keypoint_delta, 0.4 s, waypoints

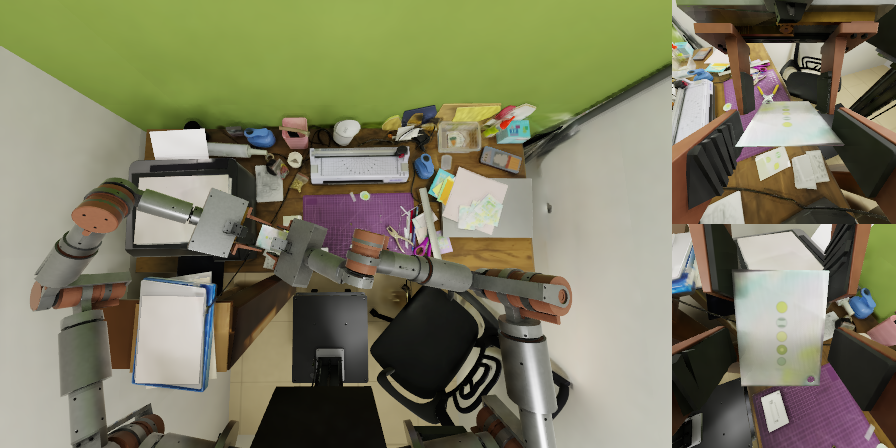R -156 601 10, -69 68 25, 33 -1 94, 69. L -197 583 24, 77 58 -27, -33 0 -94, 61. Camera 897, 0 100 9, 100 0 0

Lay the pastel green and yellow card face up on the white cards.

R500500500498500496502500504 L500500500510488503490512497
